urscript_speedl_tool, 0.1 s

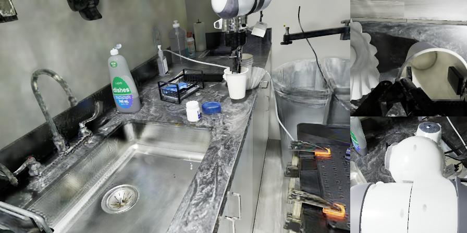R 187 316 862, 0 100 0, -37 0 -93, 54. Camera 428, -7 47 88, 99 15 0

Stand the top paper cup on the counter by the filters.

speedl(in_tool([0.002, 0.000, 0.029, 0.00, 0.00, 0.00]), a=5)
rq_move(97)
